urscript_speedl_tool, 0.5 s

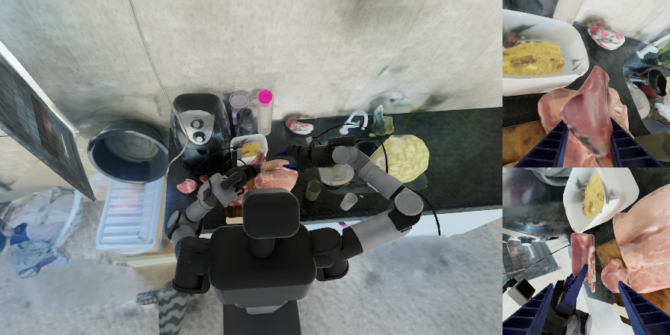R 125 982 619, -77 54 34, 48 84 -25, 74. L 17 1043 628, 46 51 73, 84 -51 -17, 42. Camera 1222, 0 86 51, 100 1 0

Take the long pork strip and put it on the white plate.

speedl(in_tool([-0.002, -0.002, -0.001, 0.01, -0.01, 0.00]), a=5) # right
rq_move(70) # right
speedl(in_tool([0.002, 0.050, 0.028, -0.01, 0.00, 0.00]), a=5) # left
rq_move(255) # left
